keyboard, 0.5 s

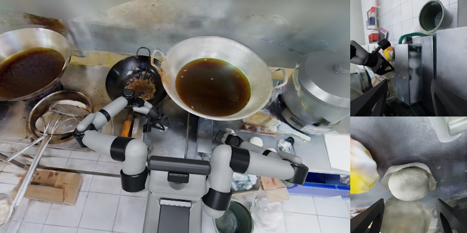R 320 1125 510, 22 90 38, -86 0 50, 62. L -32 952 496, 65 65 -40, -66 74 11, 52. Camera 1185, 1 86 51, 100 -1 0

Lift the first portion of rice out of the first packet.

R> d2 f7 w3 L> d7 f5 s4 k1 e1
